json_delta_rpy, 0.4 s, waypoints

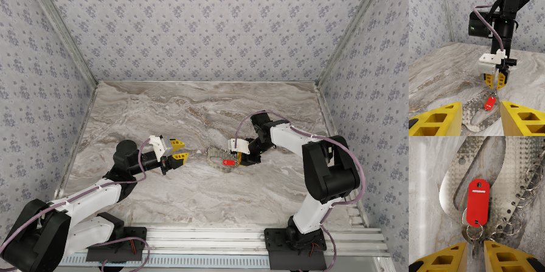R 287 -136 40, -2 46 -89, 100 2 -1, 13. L 246 71 195, 40 -91 -11, -92 -40 -3, 30. Camera -118 -2 871, 53 1 -85, 1 -100 0

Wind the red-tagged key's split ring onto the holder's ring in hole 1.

{"right": {"position": {"x": -0.1, "y": 0.9, "z": -0.1}, "rotation": {"roll": 0.5, "pitch": -0.5, "yaw": 0.0}, "grip": 0.15}, "left": {"position": {"x": 0.0, "y": 0.0, "z": 0.1}, "rotation": {"roll": 0.0, "pitch": 0.0, "yaw": -0.1}, "grip": 0.31}}
